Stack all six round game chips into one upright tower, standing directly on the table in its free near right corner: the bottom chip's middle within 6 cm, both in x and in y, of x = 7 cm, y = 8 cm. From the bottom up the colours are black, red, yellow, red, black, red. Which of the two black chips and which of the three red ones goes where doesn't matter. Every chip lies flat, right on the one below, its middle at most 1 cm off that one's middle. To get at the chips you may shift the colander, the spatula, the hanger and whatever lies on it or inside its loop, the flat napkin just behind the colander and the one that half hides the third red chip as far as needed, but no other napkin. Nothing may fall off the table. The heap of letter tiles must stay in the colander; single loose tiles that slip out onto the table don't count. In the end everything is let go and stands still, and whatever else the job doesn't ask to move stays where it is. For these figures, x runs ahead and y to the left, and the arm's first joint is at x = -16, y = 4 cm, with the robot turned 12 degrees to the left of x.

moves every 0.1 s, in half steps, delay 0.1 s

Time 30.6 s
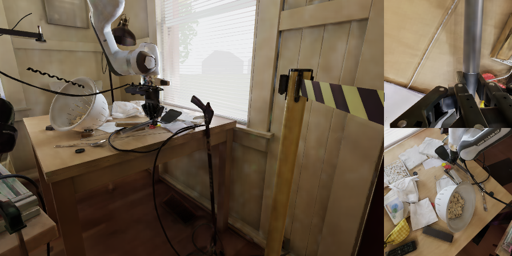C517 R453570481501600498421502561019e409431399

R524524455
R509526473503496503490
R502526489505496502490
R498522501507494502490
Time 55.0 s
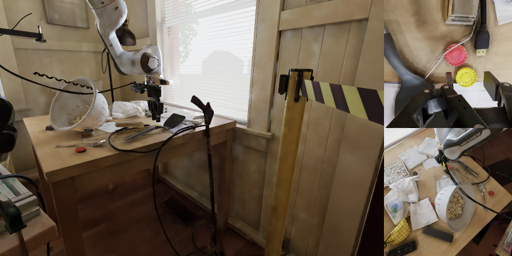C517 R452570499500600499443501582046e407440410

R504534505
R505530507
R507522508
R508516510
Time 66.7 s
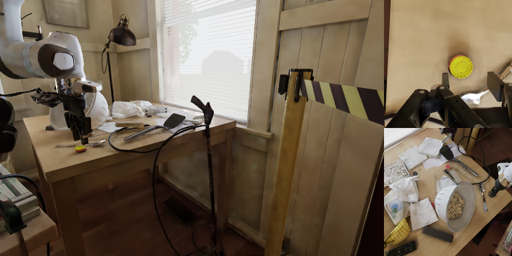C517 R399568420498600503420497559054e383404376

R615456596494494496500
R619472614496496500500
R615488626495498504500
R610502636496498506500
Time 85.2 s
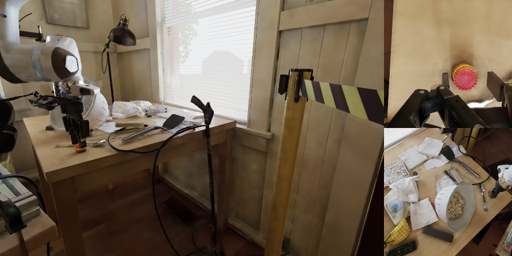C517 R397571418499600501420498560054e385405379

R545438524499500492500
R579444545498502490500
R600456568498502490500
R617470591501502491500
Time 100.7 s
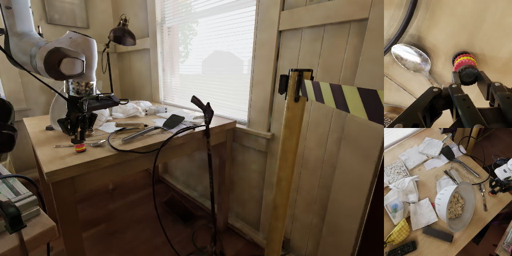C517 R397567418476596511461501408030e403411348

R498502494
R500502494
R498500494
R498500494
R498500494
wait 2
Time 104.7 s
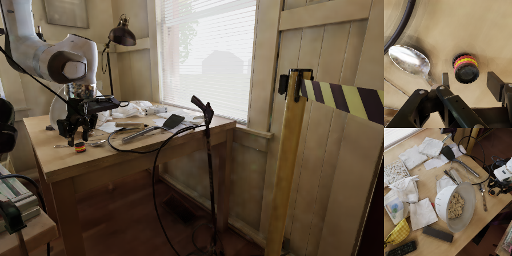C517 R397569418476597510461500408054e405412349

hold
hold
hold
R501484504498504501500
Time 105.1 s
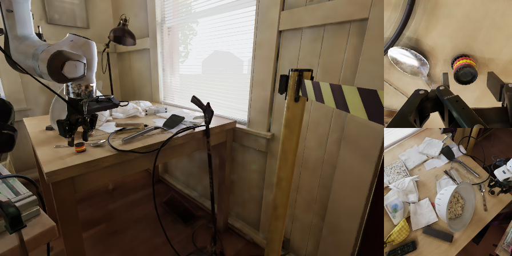C517 R397569417477597510461500408054e404412350

R505466507497508499500
R528456528492514495500
R551454539486520492500
R586466564481528490500
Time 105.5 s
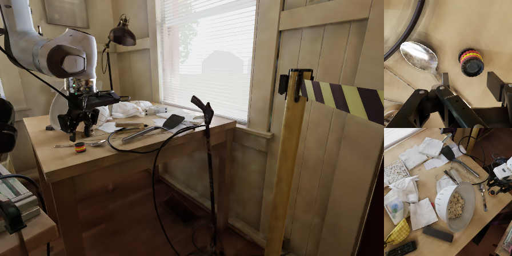C517 R398565421479597511457501410054e402410349

R612474591478534487500
R628480610478536487500
R632484622476538487500e543528587
R623486631476538487500
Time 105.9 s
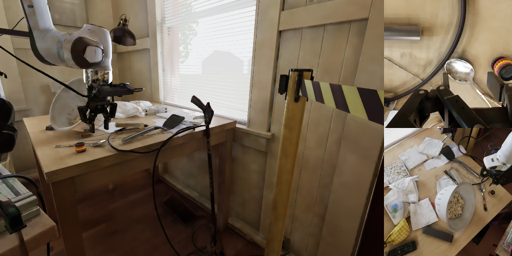C517 R414561433488599506443499418054e401409358

R613492637477540489500
R593498647476542494500
R579506650477542496500
R561516654475542496500
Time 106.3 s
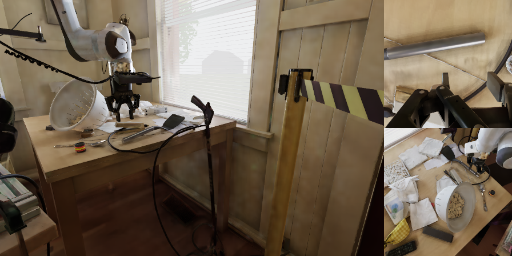C517 R430556454500600499428499431054e404413372

R549524657475542496500
R515532656475542496500
R486538657473544495500
R452544646473544495500e499616652
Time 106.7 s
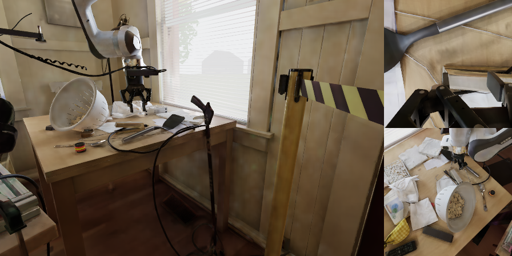C517 R436553479506599491415501447054e408423388

R429546637470544494500
R412548624470542494500
R399548614469542497500
R385550598465528498500
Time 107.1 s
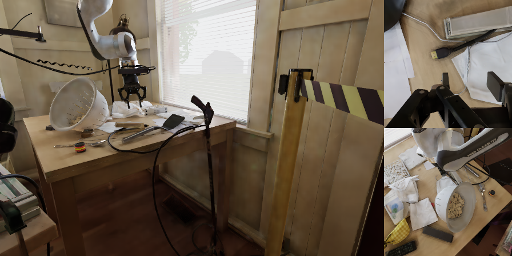C517 R424554503512598482407505464054e403435408

R377554584462514501500
R369558566460504502500
R365562550461500504500
R376570516463500503491
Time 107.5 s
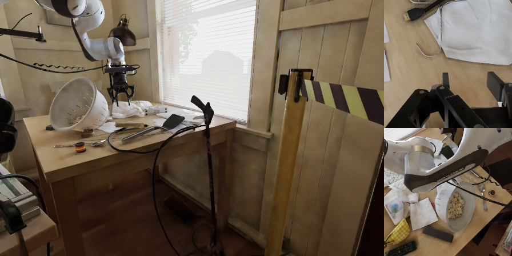C517 R403554519517594470406507467054e390449425

R389574488465498502491
R410576459467500504493
R427572442469500503500
R445562433471500502500
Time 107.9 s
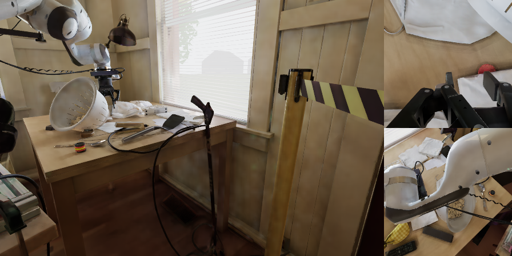C517 R383559522521590462407505463045e376462434

R455554429473500502500
R477546438477502502500
R492544445480502503500
R507540449482504504500
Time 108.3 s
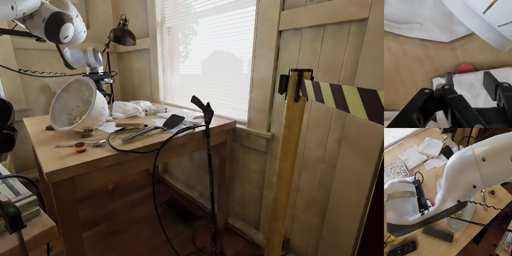C517 R375563520523588458408505461045e372464436

R512540451482504504500
R512538451482504504500e505518502
R512538451482504504500
R510538452482504504500
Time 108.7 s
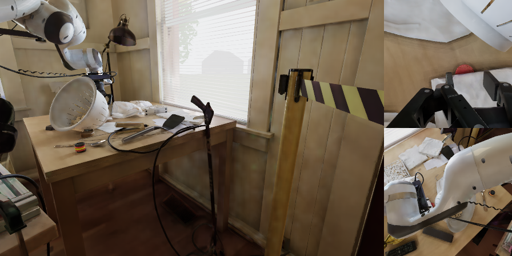C517 R375563519523588457408505461045e371464436

R505534456483504506500
R502530461486502507500
R501520474489500506500
R501510485493500505500
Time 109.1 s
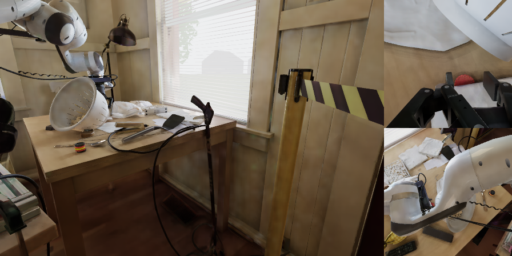C517 R376567514522585453407503462045e372466436

R500500494
R501494502
R501494504
R502494506
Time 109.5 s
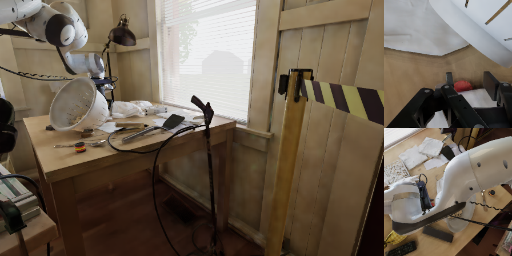C517 R376569513521584450407500462045e372467436

R500496504
hold
hold
hold
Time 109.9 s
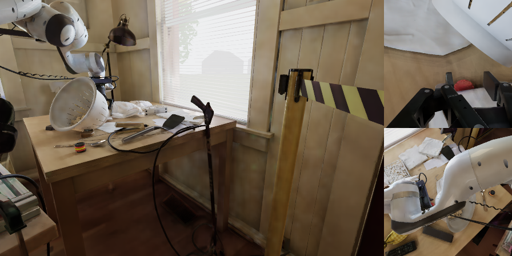C517 R376568513520585451407500462045e372467436

hold
R500510500
R504520499
R507530495
R508538493
R508538493
R509538497
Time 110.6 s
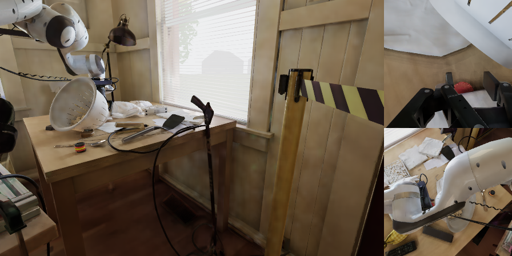C517 R376570512520584449407499463045e372468436

R508530504
R505526509506498498500
R503520514506498498500
R503518518508498497500
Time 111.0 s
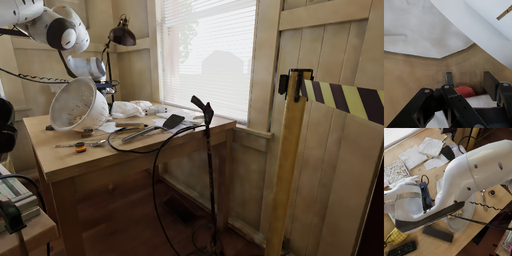C517 R376573510519583448407498463045e373469436

R502516523508498497500
R500514528508498497500
R498514530508498497500
R498512529506498498500
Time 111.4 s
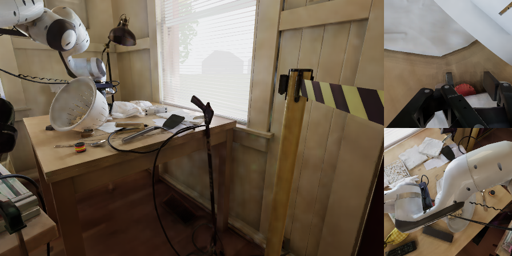C517 R376574511518584449407498463045e372470436

R498512524505496496500
R501510519
R503508514
R506506511
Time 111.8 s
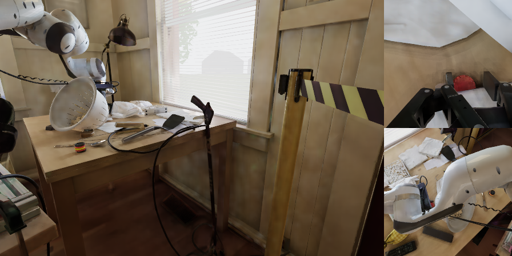C517 R375574514518585450407498463045e371472437

R509506507
R508506505
R508506505
R508504505
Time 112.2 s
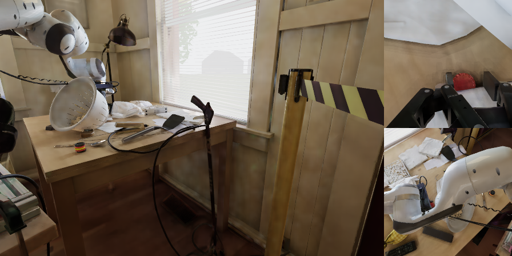C517 R375575514518585451407498463045e370473437

R508504504
R505502502
hold
hold
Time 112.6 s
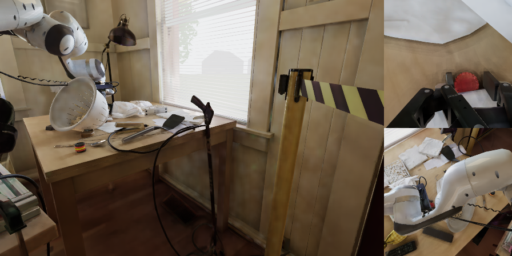C517 R375575515521585451408500462045e370474437

hold
R500500500499502503470
R500500500499502503470
R499500498499502503473
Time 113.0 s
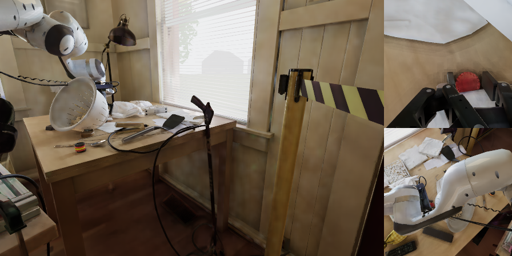C517 R376575515521585451408501462037e369474437

R497502499500500500484
R495502498500500500485
R495502498500500500485
R495502498500500500485
R497502497
R497502497
R497502497
R497502497
R497502497
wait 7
R506492493503504501490
R515482488505506502490
R544458499510514505490
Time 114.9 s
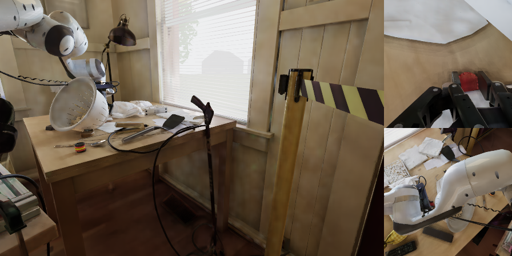C517 R376575515521585451408501462030e370474437

R572434510515520505490
R610420515520526508490
R633418515524530508490
R646430491524532508490
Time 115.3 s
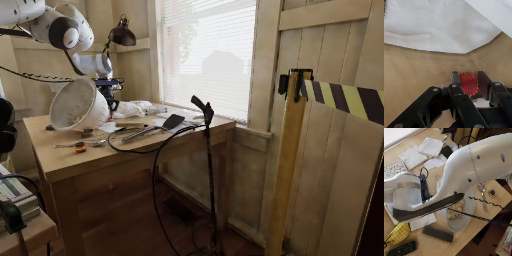C517 R387569516516587454405501469030e377468435

R646444467521534509490
R632458430511536507490
R618466405504538505490
R605472386501538502490
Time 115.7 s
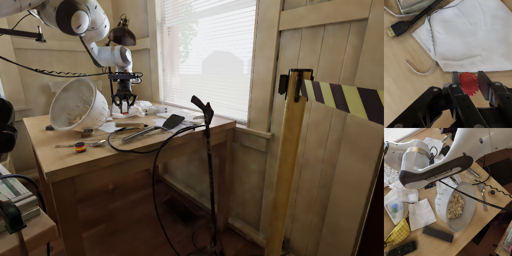C517 R411562512505591459401499485030e392458428

R596474379498538501490
R591474372497540499490e547408425
R589474367497540499490e539410426
R571474357497540497490
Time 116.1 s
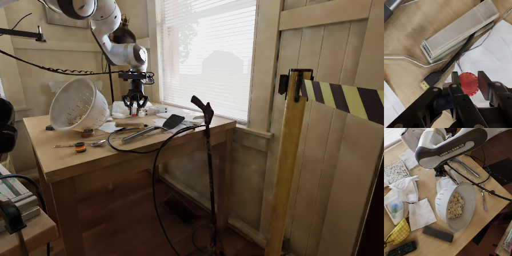C517 R427561494495590456400497504030e402450419

R551476345497540497490
R514480337495540498490
R485482333495540498490
R459482332496540495490
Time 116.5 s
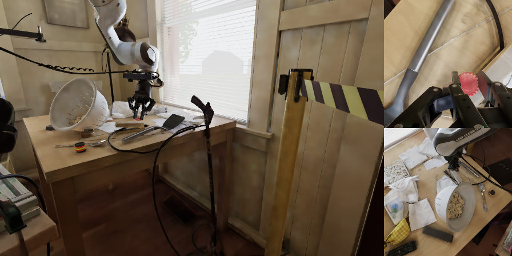C517 R435561472485587454403496524030e408439408

R444482333496538495490
R425478338496538495490
R413476345497540492490
R399472358497540492490
